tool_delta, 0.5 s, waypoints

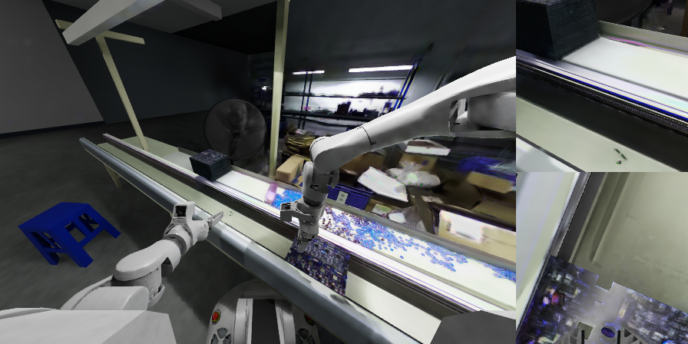R 169 545 346, 0 100 0, 18 0 98, 22. L -212 453 428, 0 46 89, 100 0 0, 119. Base. Camera 709, 0 51 86, 100 0 0

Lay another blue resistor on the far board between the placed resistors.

R412619496500500435502 L500500500500500500500 B500500500
